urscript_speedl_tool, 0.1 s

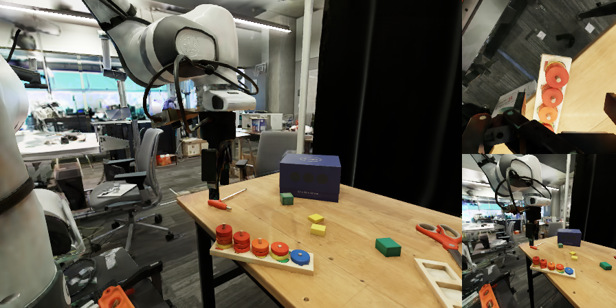R -29 179 460, -2 100 -1, 20 2 98, 80. Camera 319, 0 21 98, 100 2 0

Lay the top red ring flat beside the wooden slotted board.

speedl(in_tool([-0.007, 0.005, 0.030, -0.02, -0.03, 0.27]), a=5)
rq_move(2)
